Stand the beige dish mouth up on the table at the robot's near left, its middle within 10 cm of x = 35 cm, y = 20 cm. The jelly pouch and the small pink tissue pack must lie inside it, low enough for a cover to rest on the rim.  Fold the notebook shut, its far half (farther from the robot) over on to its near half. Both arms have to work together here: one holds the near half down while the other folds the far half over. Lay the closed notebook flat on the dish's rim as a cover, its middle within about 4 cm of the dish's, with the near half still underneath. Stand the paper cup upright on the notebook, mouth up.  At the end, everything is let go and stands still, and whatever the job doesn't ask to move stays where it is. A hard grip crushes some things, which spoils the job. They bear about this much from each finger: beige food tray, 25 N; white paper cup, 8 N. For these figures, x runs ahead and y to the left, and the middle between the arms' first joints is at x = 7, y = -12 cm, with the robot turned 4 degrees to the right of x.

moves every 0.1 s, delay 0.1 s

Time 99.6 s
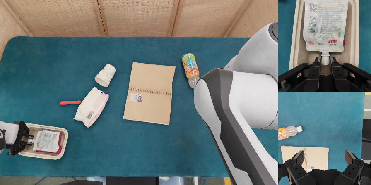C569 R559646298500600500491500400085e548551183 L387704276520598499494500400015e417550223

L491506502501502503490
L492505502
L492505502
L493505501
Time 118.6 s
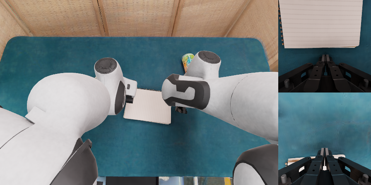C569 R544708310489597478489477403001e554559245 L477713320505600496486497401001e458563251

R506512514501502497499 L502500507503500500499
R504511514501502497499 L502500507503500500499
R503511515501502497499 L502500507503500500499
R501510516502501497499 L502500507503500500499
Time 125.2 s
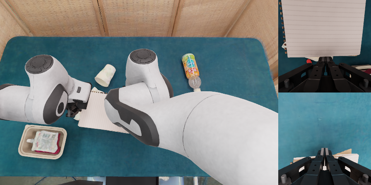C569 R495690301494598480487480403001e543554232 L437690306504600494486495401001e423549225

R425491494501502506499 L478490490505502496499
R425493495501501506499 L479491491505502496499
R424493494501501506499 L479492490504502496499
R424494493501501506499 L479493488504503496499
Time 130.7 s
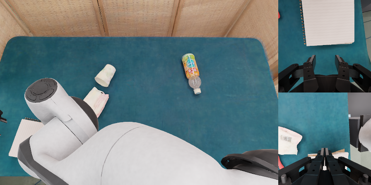C569 R441679276492598484484482403001e530556229 L369681286507600497474499403047e409552201

R559476497500497499499 L532495521500518501508
R548479495500497499499 L524496516501514501500
R548479495500497500499 L523496516501514501500
R549479495500497500499 L524496517501515501500
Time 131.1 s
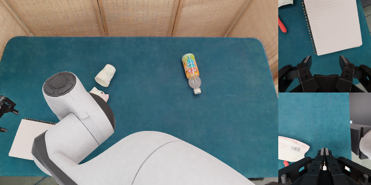C569 R453674279493599485484485402001e536552221 L378680292506600496460498408060e408552202

R554478496500497500499 L527496520500516501500
R546481495 L522496517500513501500
R547480495 L523497518500513500500
R548480495499497500499 L524498519500514500500
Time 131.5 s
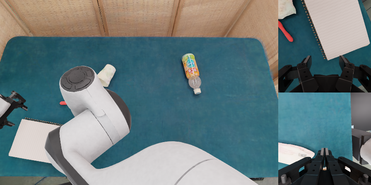C569 R465669282494599487485487402001e541550215 L385680297505600495447498415060e408552204

R552480496500497500499 L526498521499516500500
R543483494 L521498517499513501500
R545483494 L521499518499513501500
R547483493500497500499 L523499519499514501500
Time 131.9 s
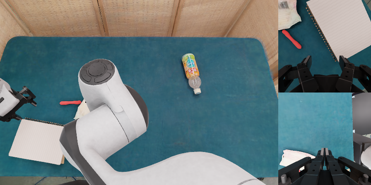C569 R476665284495599489485488402001e546549208 L392679302505600494436499423060e408551208

R552482495500497500499 L526500522499516500500
R544485494500497500499 L521500518499513501500
R546485494500497500499 L521500518499513501500
R548485495500496499499 L521501519499514501500
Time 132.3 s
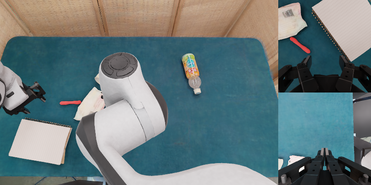C569 R487661287495599490485489402001e549548202 L399679307505600493426499433060e410551214

R553485496501496499499 L525501522499516500500
R544487495501497499499 L520501518499512501500
R545488494501497499499 L520502518499513501500
R547488494501496499499 L520502519499514501500
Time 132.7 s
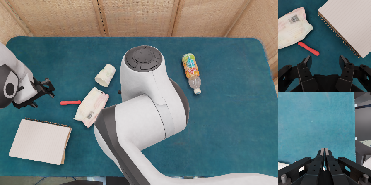C569 R498658289495600492485491402001e553548197 L406680312504600491417499444060e413550220

R552487495501496499499 L524502521499516501500
R544489494500496499499 L518502518499512501500
R545489494500496499499 L519503519499513501500
R546489494501496499499 L520504519499514501500
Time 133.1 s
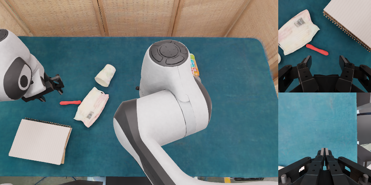C569 R510655292496600493486493401001e555549192 L414680317503599490410499456060e418550226

R550489495501496499499 L523504521499516501500
R542491492500497499499 L518504517499512501500
R542491492500497499499 L519504519499513501500
R544491493500496499499 L520505520499514501500
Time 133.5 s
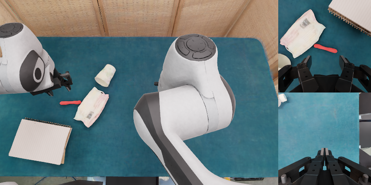C569 R522652295497600495486495401001e556549189 L420681323502599490405499469060e425550231

R548490494501496499499 L523505522499516501500
R540492492500496500499 L519505518499512502500
R541492492500496500499 L520506518499513502500
R542492493500496499499 L521506519499514502500
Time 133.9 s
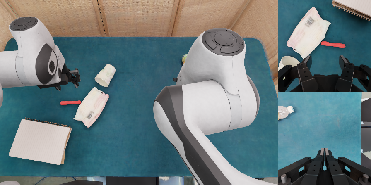C569 R534650297498600497487497401001e557550187 L427682328501599489402499483060e432551237

R546491494501496499499 L524506522499515501500
R537492492500497500499 L519505518499512501500
R538492493500496500499 L520506519499513501500
R540491494500496500499 L521507520498514501500
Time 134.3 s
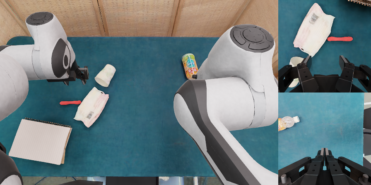C569 R546648299499600499487499401001e558550186 L434683333500599489400499497060e439554241

R545490497500496499499 L524507522498515501500
R536490496500496500499 L518506519499512501500
R522492494500496500499 L521508522499514501500e516512520
R509494492499496500499 L524509525499517500500
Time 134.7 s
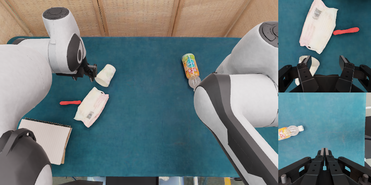C569 R557647301500600501487501401001e558550185 L442684338497599488401499511060e446556246

R502496490499496500499 L522508524499515500500
R500496490499497500499 L523508525499516500500
R500496490499497500499 L522508524499516500500
R500496490499497500499 L521507523499515500500
